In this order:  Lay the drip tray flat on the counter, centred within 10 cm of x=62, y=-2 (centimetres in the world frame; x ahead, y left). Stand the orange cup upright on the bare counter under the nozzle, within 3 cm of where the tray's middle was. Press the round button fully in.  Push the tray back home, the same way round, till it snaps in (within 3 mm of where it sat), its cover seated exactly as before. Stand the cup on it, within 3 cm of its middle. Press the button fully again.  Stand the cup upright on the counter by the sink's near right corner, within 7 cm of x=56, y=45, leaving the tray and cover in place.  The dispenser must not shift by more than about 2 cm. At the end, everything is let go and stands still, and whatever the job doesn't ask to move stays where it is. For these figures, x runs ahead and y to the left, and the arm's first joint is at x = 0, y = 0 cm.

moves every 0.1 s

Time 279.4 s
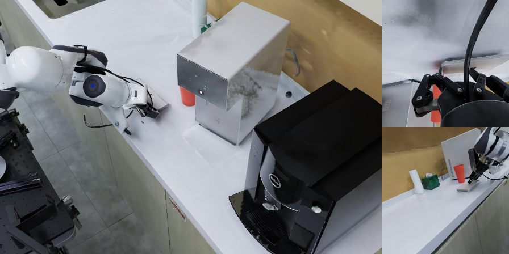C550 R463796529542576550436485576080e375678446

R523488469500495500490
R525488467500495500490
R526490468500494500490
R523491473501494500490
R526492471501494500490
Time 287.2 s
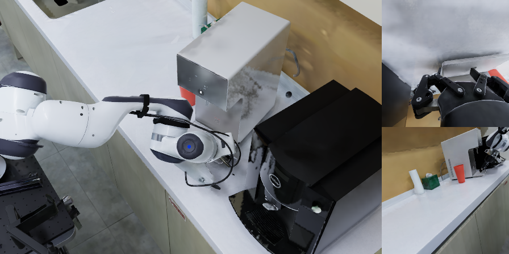C550 R522796480529577557422484560084e391708438

R487466502
R475463504500501500500
R460465507500501500500
R448470508500502500500
R441473508500503499500
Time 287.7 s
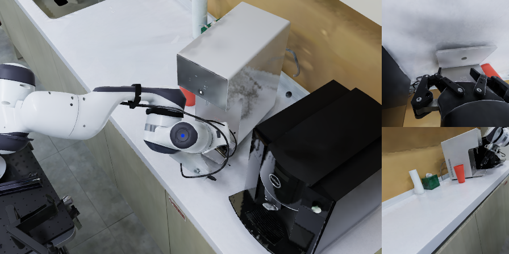C550 R517785481530576557422485561084e386699436

R437477508500504498500
R447484506499504499500
R446485505498504498500
R445484505498504498500
R451485505499503497500
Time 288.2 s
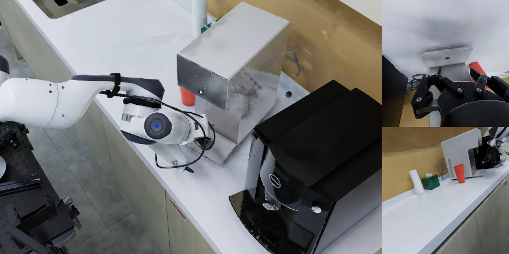C550 R503779484532576557424484563084e375685433

R448485508498504497500
R446486511497505496500
R452489511497504496500
R452493517496505495500
R453495522495507495500
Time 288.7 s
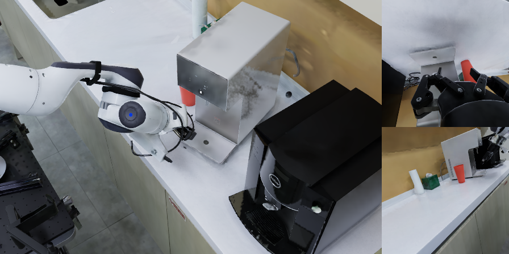C550 R491773490537574557428485567084e365676433

R462498517495506495500
R466503523495507495500
R472506526495508495500
R477506522495508495500
R483508528495509495500
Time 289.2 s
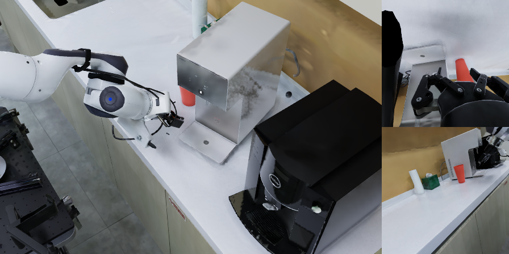C550 R483773502544572553431489572084e363672437

R488510532495510495500
R491508527496509496500
R492510529496510496500
R494511528496511495500
R494510520496510496500
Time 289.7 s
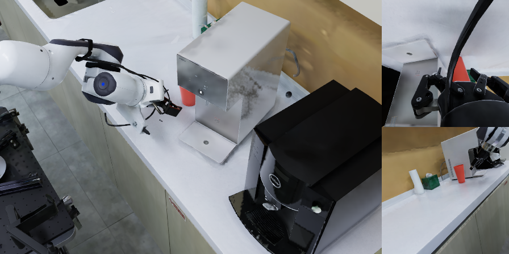C550 R483776516552571548437493578084e368672445

R493510521496509496500
R494509518497509497500
R495508515497509497500
R496507511497508497500
R497505508497507497500
